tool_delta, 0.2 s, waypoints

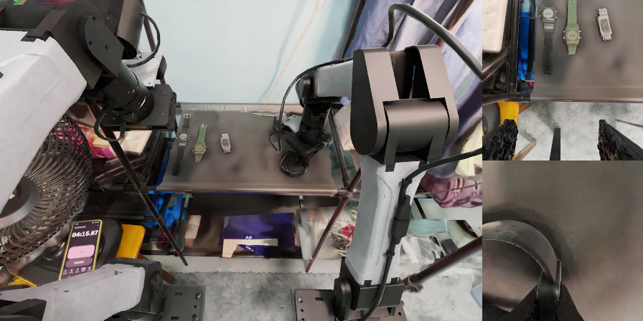R 169 550 457, 0 100 0, 83 0 56, 10. L -158 319 351, 2 87 49, 100 -1 -3, 57. Camera 573, -1 77 63, 100 1 0

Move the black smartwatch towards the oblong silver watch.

R510492442500500529495 L500500499500500500501
